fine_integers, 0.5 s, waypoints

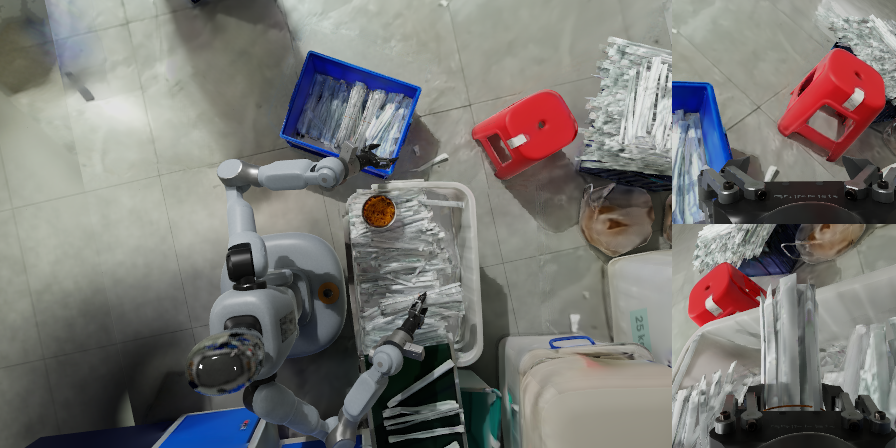R 569 -24 529, 60 49 -63, 10 -83 -56, 53. L 506 527 537, 74 23 -63, 59 -68 44, 90. Camera 343 285 2004, -4 0 -100, 99 -14 -4
56947,-2412,52879,-24019,1299,-8478,5273,50563,52727,53677,24576,11913,12840,8997

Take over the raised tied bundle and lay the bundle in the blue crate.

61857,10966,57046,-19347,2319,-6300,1146,52836,38631,59185,22512,8220,11098,9034
